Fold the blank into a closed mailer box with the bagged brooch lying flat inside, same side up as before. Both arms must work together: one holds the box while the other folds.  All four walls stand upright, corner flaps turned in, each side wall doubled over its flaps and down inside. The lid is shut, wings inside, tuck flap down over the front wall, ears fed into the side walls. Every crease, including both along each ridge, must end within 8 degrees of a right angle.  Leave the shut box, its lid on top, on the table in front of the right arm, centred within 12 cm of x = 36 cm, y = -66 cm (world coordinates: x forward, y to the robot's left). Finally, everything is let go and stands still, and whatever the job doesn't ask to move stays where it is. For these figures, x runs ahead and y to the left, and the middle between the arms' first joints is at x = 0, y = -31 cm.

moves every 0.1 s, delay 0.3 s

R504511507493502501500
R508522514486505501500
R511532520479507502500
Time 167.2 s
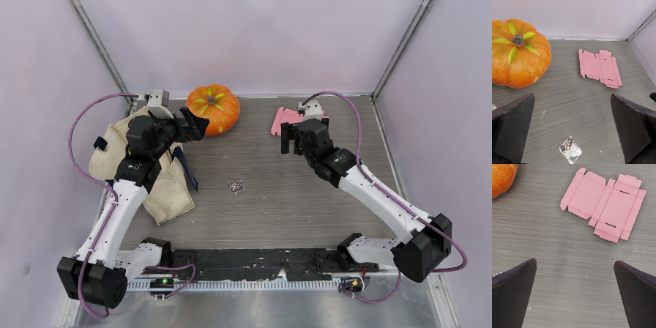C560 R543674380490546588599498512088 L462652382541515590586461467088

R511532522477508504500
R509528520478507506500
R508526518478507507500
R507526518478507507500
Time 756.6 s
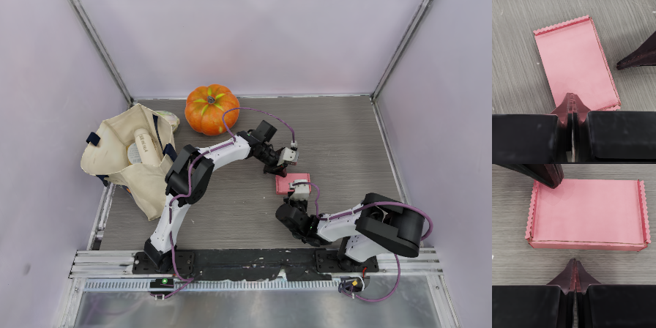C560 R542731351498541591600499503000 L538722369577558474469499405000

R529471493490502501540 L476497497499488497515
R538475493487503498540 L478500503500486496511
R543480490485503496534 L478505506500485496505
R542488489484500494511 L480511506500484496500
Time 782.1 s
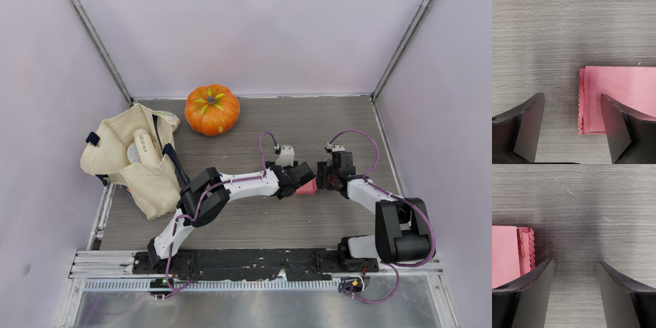C560 R577732367498580559600500503050 L530726369497570572600501502065

R489486502 L497505493496501502500
R489490501 L497505493496501501500
R489489503 L497505493496501501500
R492488504501503500500 L497505493496501502500
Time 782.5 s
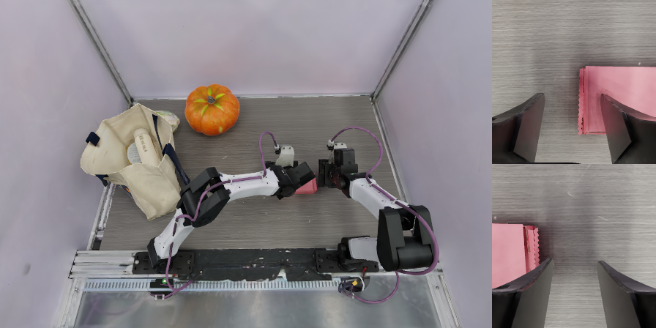C560 R576727367498580560600500504050 L530726369497570572600501502065

R491488505501503500500 L497505493496501502500
R492488505501503500500 L497505492496501501500
R494490505502503500500 L497505492496501502500
R497493505501503500500 L497505492496501502500
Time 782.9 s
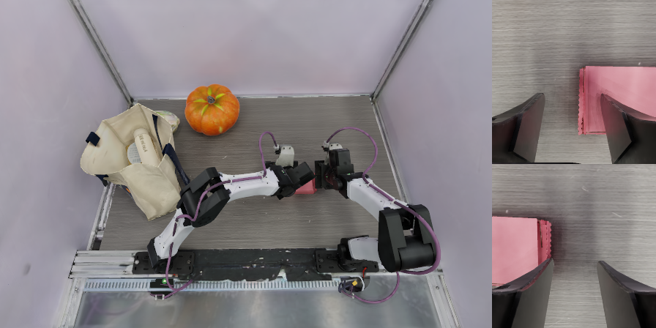C560 R572727366496581559600500506050 L530726369497570572600501502065

R497495505501503500500 L497504492496501502500
R497496505501503500500 L497504492496501502500
R497496505 L497504492496501502500
R497494506502502500500 L497505492496501502500
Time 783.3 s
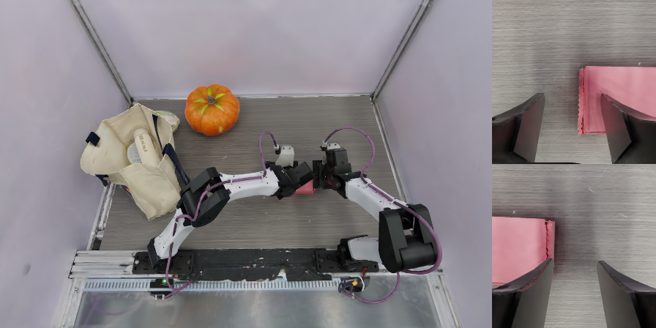C560 R571727366497581559600500505050 L530726369497570572600501503065

R497493506502502501500 L497505492496501502500
R497493506502502501500 L497504492496502502500
R497493506502502501500 L497504492496502502500
R497493506 L497505492496502502500
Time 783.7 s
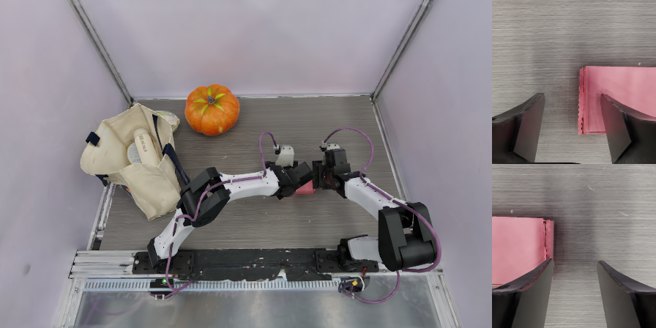C560 R571728366498581558600500505050 L530726369497570572600501503065

R497493506 L497504492496502502500
R497494505 L497504492496502502500
R498496503 L497504493497501502500
L497504493497501502500
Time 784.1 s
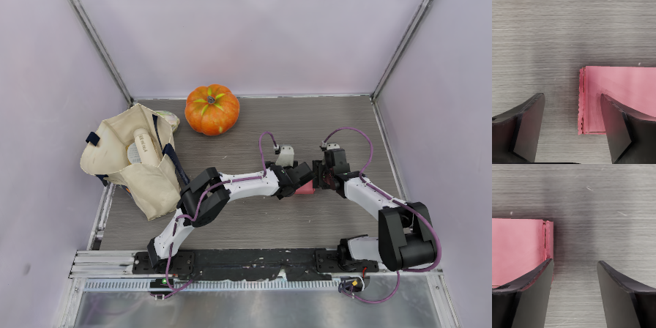C560 R571727367499581559600499503050 L530726369497570572600501503065

L497504494497501502500
R501501499 L498504493497502502500
R501501499 L498504493497502502500
R501501499 L498503494497502502500
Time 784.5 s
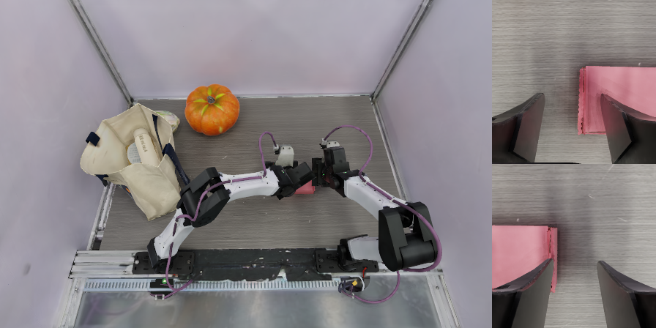C560 R571726368498580560600500502050 L530726369497570572600500503065

R501501499 L498503494497502502500
R501501499 L498503494497502502500
R501501499 L498503494497502502500
R501501499 L498503494497502502500
R501501499 L498503494497502502500
R501501499 L498503494497502502500
L498503494497502502500
L498503494497502502500
R500496499 L498503494497502502500
R500491499 L498503494497502502500
R500487500 L498503494497502502500
R500482501 L498503494497502502500
R500485500 L498503494497502502500
R500489499 L498503494497502502500
R500494498 L498503494497502502500
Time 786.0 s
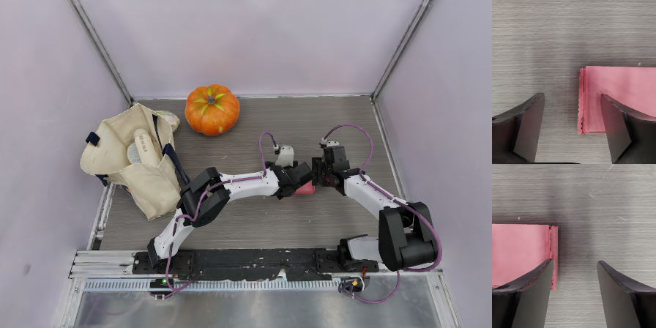C560 R570724368498581559600500503050 L530726369497570572600500503065

R500496499 L498503494497502502500
R500495500 L498503494497502502500
R500496501 L498503494497502502500
R500497502 L498503494497502502500
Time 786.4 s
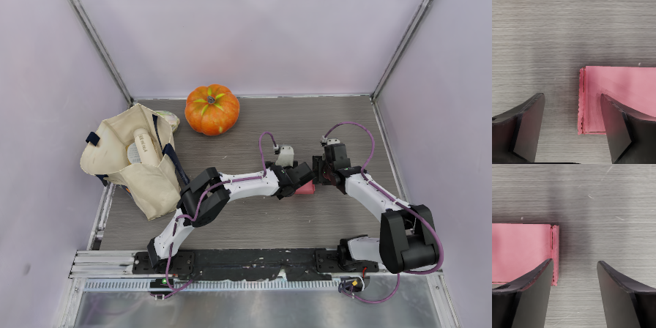C560 R570722367498581559600500503050 L530726369497570572600500503065

R500498502 L498503494497502502500
L498503494497502502500
L498503494497502502500
L498503494497502502500
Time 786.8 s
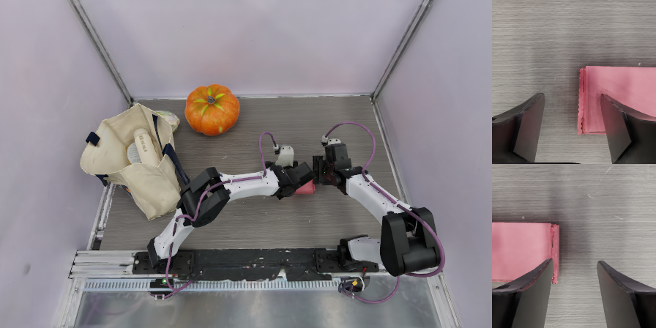C560 R570721367498580560600500503050 L530726369497570572600500503065

L498503494497502502500
L498503494497502502500
R500501499503492500490 L498503494497502502500
R500500498505484501490 L498503494497502502500
R500500497507477502492 L498503494497502502500
R500502495508473503500 L498503494497501502500
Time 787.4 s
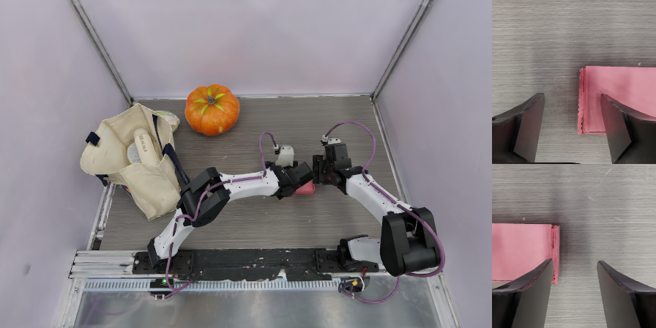C560 R570721368498580560600500503049 L530726369497570572600500503065

R497505493508469503500 L498503494497502502500
R493506493508467504500 L498503494497502502500
R491505492508466504500 L498503494497502502500
R490504492509465504500 L498503494497502502500
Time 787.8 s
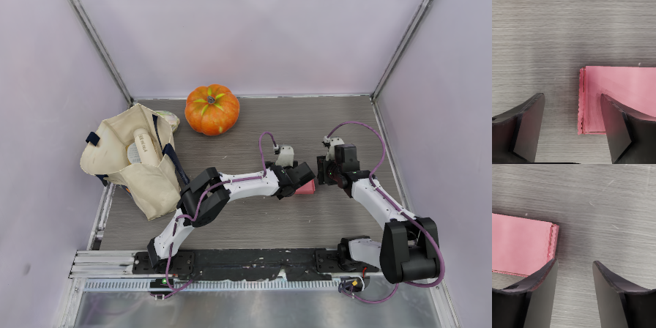C560 R573719368485576563598501522040 L530726369497570572600500504065

R489504491509465505500 L498503494497502502500
R489505490509465505500 L498503494497502502500
R487508488507466506500 L498503494497502502500
R485511486505466507500 L498503494497502502500
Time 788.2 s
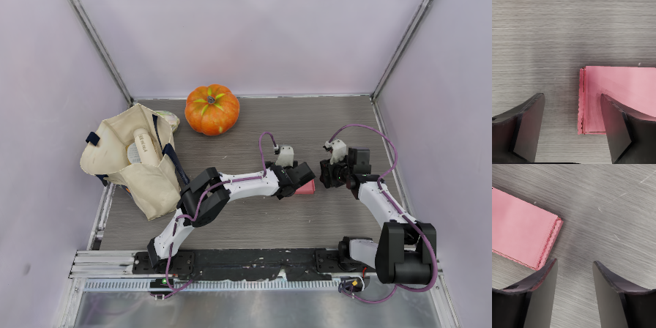C560 R573719367468571563590501544040 L530726369497570572600500504065

R483510484503467509500 L498503494497502502500
R483506486503467510500 L498503494497502502500
R484502488504468510500 L498503494497502502500
R484501487505468511500 L498503494497502502500
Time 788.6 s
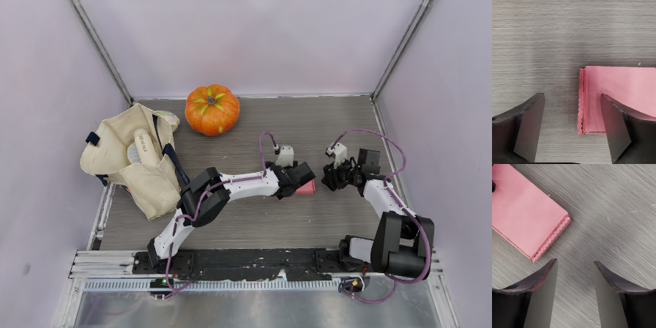C560 R574720366450566556575500567040 L530726369497570572600500504065

R484502483504469511500 L498503494497502502500
R483502481503469512500 L498503494497502502500
R483501480502470513500 L498503494497502502500
R483500480502470514500 L498503494497502502500
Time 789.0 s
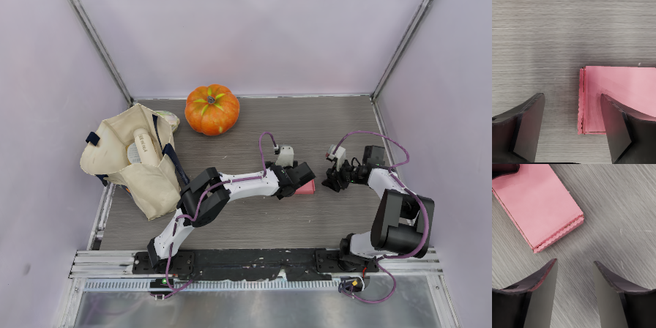C560 R573722366434562543554500584040 L530726369497570572600500504065

R483503479500477513500 L498503494497502502500
R483505480499483513500 L498503494497502502500
R482506480498488512500 L498503494497502502500
R484506485498491512500 L498503494497502502500
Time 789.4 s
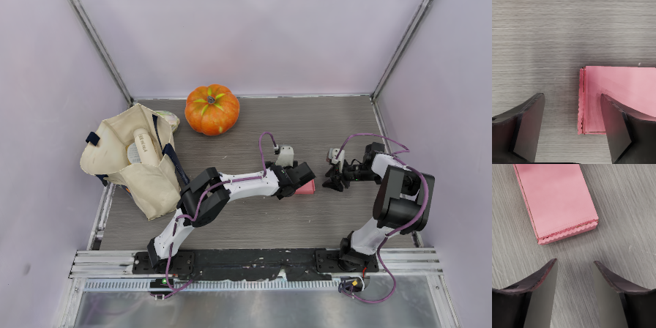C560 R572724365421557523526497597040 L530726369497570572600500504065

R486503489497494511500 L498503494497502502500
R487502490497497510500 L498503494497502502500
R487501490496499509500 L498503494497502502500
R487501490496500509500 L498503494497502502500
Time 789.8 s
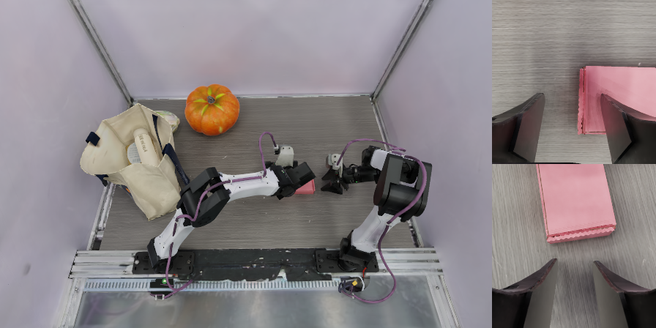C560 R570728363417554514514497599040 L530726369497570572600500504065

R486504490495501508500 L498503494497502502500
R486507490495501508500 L498503494497502502500
R485508489495501508500 L498503494497502502500
R484507486493501508500 L498503494497502502500
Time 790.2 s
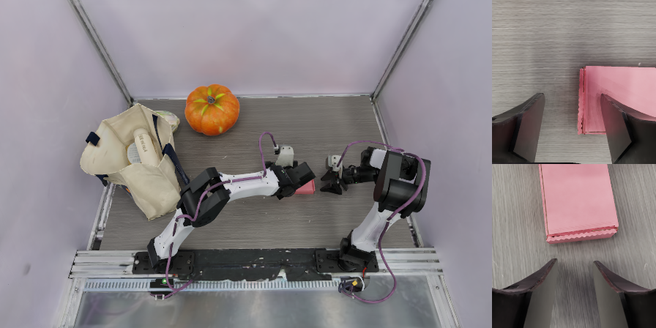C560 R570729363416553513513496599040 L530726369497570572600500504065

R484505485492501509500 L498503494497502502500
R485502485492502509500 L498503494497502502500
R486502485492502509500 L498503494497502502500
R487501484491502509500 L498503494497502502500
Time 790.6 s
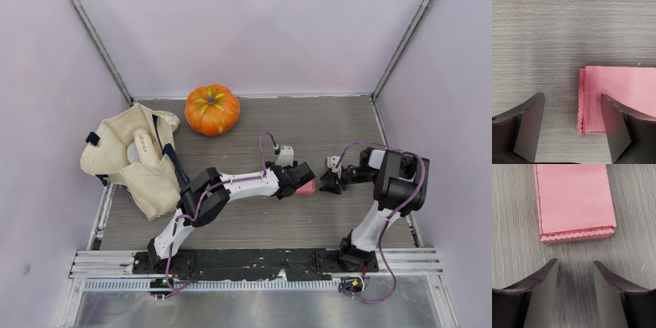C560 R570730364416553514512493599040 L530726369497570572600500504065

R486501484491502509500 L498503494497502502500
R488501485492501507500 L498503494497502502500
R491500488494501505500 L498503494497502502500
R495498493496500503500 L498503494497502502500
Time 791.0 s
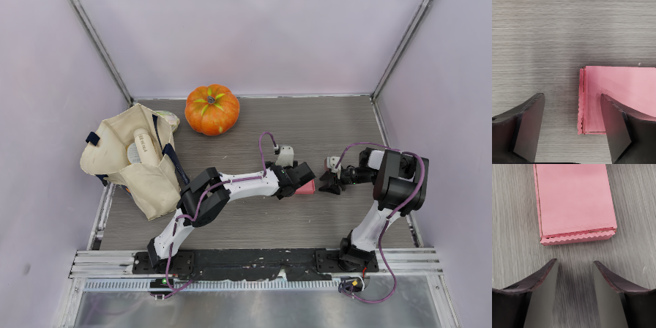C560 R569731364415551514513494599040 L530726369497570572600500504065

R498498497 L498503494497502502500
L498503494497502502500
L498503494497502502500
R501500502 L498503494497502502500
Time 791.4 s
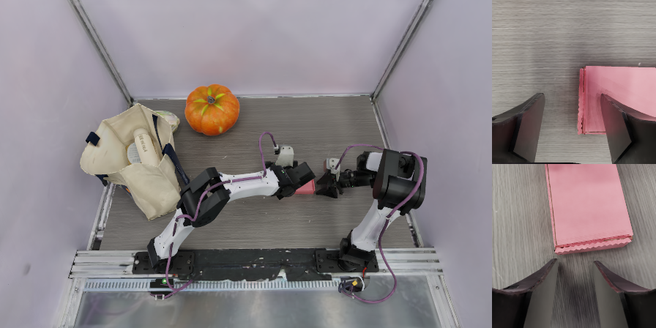C560 R566731360413548512514500599040 L530726369497570572600500504065

R502500502 L498503494497502502500
R502500503 L498503494497502502500
R502500503 L498503494497502502500
R502500503 L498503494497502502500
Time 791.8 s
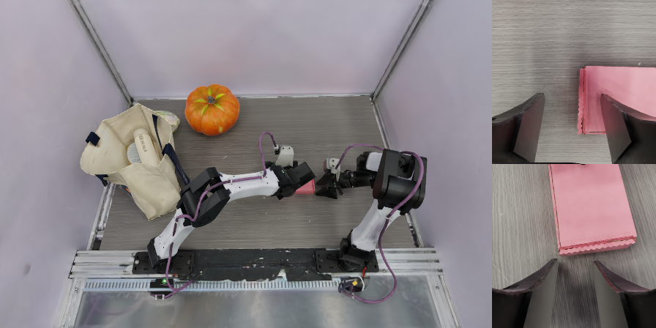C560 R566731360412547511514502599040 L530726369497570572600500504065

R502500503 L498503494497502502500
R502500503 L498503494497502502500
R501500502 L498503494497502502500
L498503494497502502500
L498503494497502502500
L498503494497502502500
L498503494497502502500
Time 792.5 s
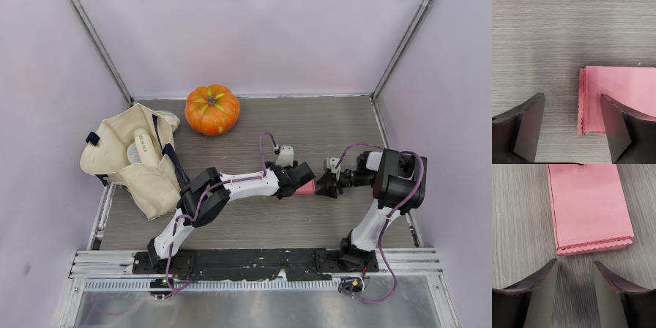C560 R566731360413547512514502599040 L530726369497570572600500504065

L498503493497502502500
L498503493497502502500
L498503492497502502500
L498503491497502502500
L498502491497502502500
L498502491497502502500
L498502491498502502500
L498502492498501502500
L498502493
L498502493498501502500
L498502493498502502500
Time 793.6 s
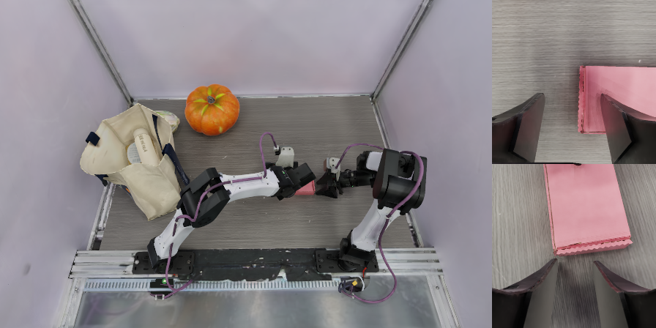C560 R566731360413547512514502599040 L530726368497570571600501503065

L498502493498502502500
L498502493498502502500
L498502493498502502500
L498502493498502502500
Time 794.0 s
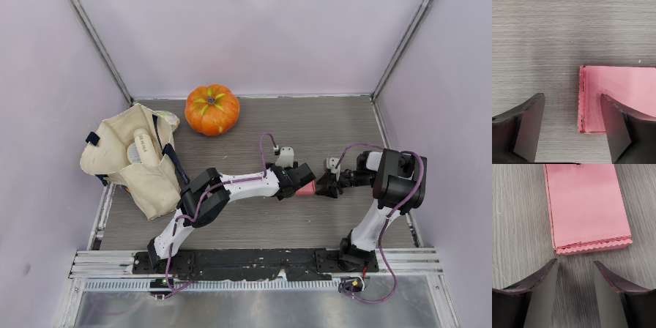C560 R566731360413547512514501599040 L530726368497570571600500504065

R499501499 L498502493498502502500
R498502499 L498502493498502502500
R497502498 L498502493498502502500
R496503497 L498502493498502502500
R496503496 L498502493498502502500
R496502495 L498502493498502502500
R496502494497502501500 L498502493498502502500
R496501493497502501500 L498502493498502502500
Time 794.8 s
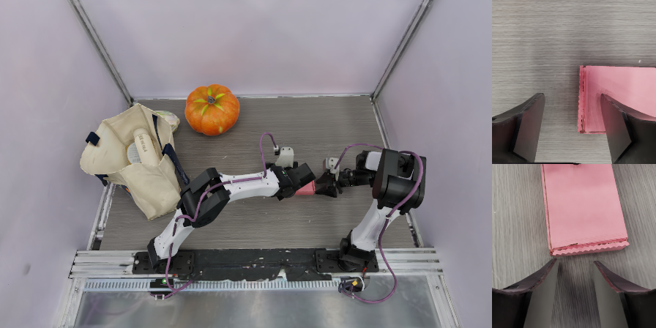C560 R566731361413548512513499599040 L530726368497570571600500504065

R496501493497502501500 L498502493498502502500
R496500494497501501500 L498502493498502502500
R496500494 L498502493498502502500
R497499494 L498502493498502502500
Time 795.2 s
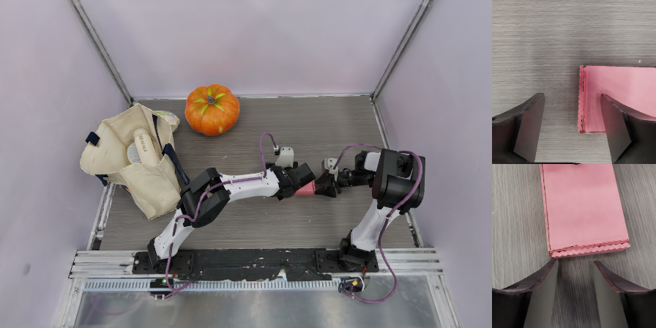C560 R565732361413548512513499599040 L530726368497570571600500504065

R498499494498501501500 L498502493498502502500
R498499493498502501500 L498502493498502502500
R498499492498502501500 L498502493498502502500
R498499492498502501500 L498502493498502502500
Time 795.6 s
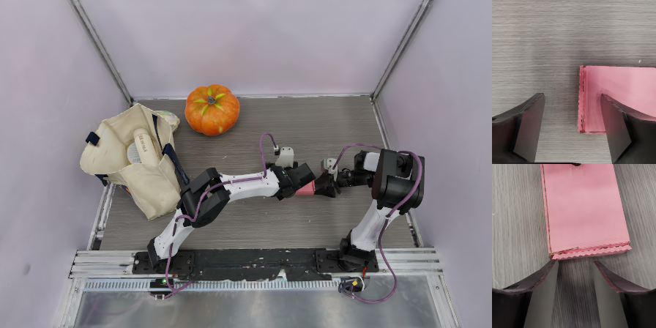C560 R565732361413548512513499599040 L530726368497570571600500504065

R499499494 L498502493498502502500
R499498495 L498502493498502502500
R499498494 L498502493498502502500
R499498494 L498502493498502502500
